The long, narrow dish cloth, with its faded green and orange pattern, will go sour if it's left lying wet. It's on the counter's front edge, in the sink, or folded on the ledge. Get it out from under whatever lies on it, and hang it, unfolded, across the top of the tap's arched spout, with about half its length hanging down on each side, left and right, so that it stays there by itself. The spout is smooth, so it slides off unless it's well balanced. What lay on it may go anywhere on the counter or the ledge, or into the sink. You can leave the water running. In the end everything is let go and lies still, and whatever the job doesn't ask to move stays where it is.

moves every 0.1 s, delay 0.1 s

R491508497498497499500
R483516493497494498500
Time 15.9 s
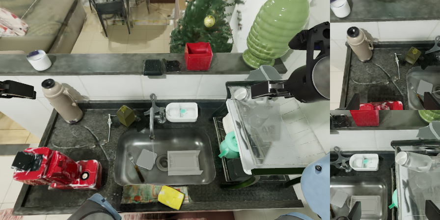C556 R570592322497588548600502503088 L407590318496587548600503502088

R467531487493489496500
R454543481491485494500
R441554476488481492500
R433562473486478491500
R429568470485476490500
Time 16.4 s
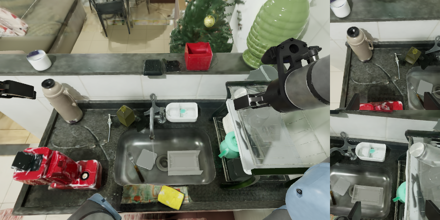C556 R560601318495591541599499515088 L407590318496587548600503502088

R427572468485475490500
R430576466484474490500
R432580465484474490500
R437584463484474490500
R441587463484474490500
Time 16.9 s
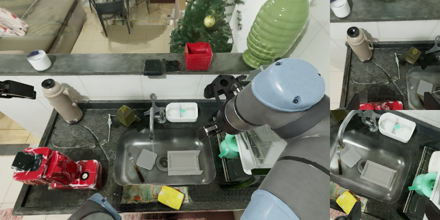C556 R538623309496597525591493541088 L407590318496587548600503502088

R448590462484473490500
R453592461484473489500
R459594460484473489500
R463596459484474490500
R466597459484474490500
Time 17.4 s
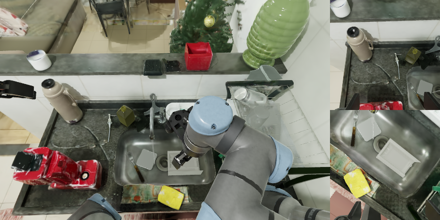C556 R522650298502600508575493565088 L407590318496587548600503502088

R467598459484474490500
R468598459484474490500
R469598459484474490500
R471592461485476491500
R474586464486478491500
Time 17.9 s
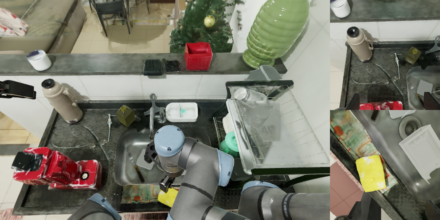C556 R512679286513599493555499584088 L407590318496587548600503502088

R479570470488482493500
R484556476491485494500
R490537484494490496500
R494523490496494498500
R497512495498497499500
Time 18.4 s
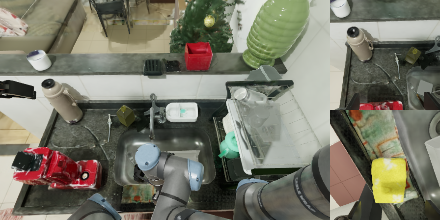C556 R506699278522597485539506592088 L407590318496587548600503502088

R498506497
R499503498
hold
hold
hold
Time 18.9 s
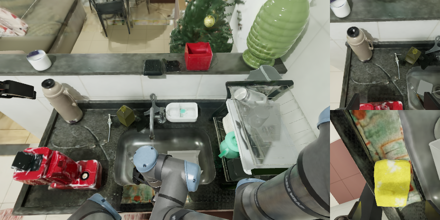C556 R505702277522596484537506593088 L407590318496587548600503502088

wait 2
R502509500
R504519499
R508534498500502500500
R511547496500503499500
R512551496500503499500
R513551495500503499500
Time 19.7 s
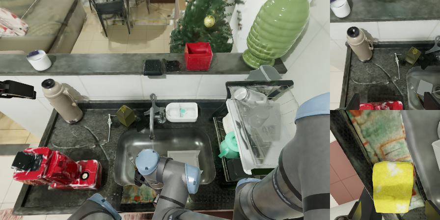C556 R506707276522596484537507593088 L407590318496587548600503502088

R511544495
R510537496
R507526497500501500460
R504516498500501500460
R502509499500501500460
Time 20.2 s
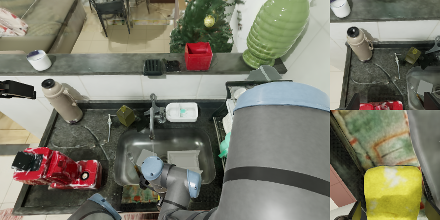C556 R509721275523596484540506592088 L407590318496587548600503502088

R501504499
R501502500500500500460
R501501500500500500460
R501500500500500500460
R501500500500500500460
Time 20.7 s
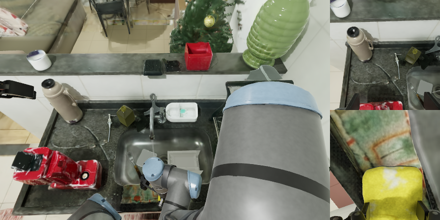C556 R510723274522596483540506591063 L407590318496587548600503502088

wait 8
R501488500500497500490
R502477500500493500490
R524474503500487501490
R544475507500482502490
R569483510500477502490
R587490512500475502490
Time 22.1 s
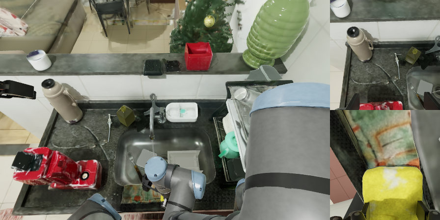C556 R515718275523596485531507595063 L407590318496587548600503502088

R595495513500474502490
R597498513500474502490
R583507511500478502490
R569514509501482501490
R546522506501488501490
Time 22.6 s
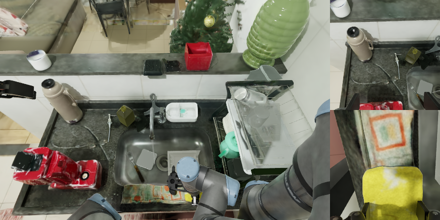C556 R541717278524597491506508600063 L407590318496587548600503502088

R528526503501493500490
R515521502500496500521
R507515501500498500521
R504508501500499500521
R502504501500499500521
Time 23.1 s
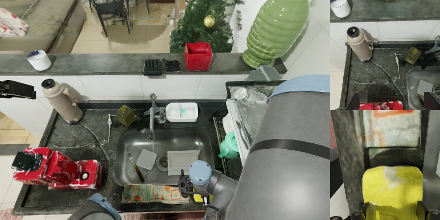C556 R550723279525597494498507600066 L407590318496587548600503502088

R501502501500500500516
hold
hold
hold
hold
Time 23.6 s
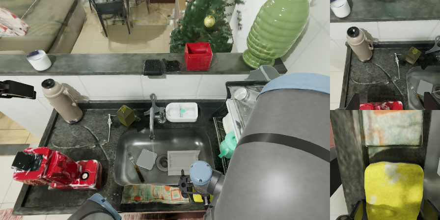C556 R551724279525597493498507600084 L407590318496587548600503502088

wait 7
R497489500 L507510499499500500500
R495478501 L515519498497500500500
R490457504 L529537496495500500500
R486439506 L540552494492501500500
R485422513503508503500 L551567492490501500500
R486411518506516505500 L558576490489501499500
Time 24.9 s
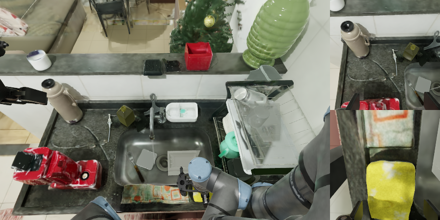C556 R548715281525597494498507600084 L412597317497589545600503502088

R489404525509524508500 L563583489488501499500
R492400529511530509500 L565586488488501499500
R494398532512533510500 L563590486487501500500
R495397534513535510500 L561592483487501500500
R497397536513535511500 L556594479486501500460
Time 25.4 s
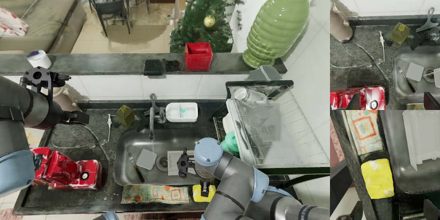C556 R544687288516599498522499598084 L431621314498594534600502501088

R498397537513536511500 L552596475486501500460
R503398537514536511500 L545598470486501500460
R508398537514537511500 L540599466486501500490
R516400537514537511500 L532600461487501500460
R523401537514537511500 L526601457487501500472
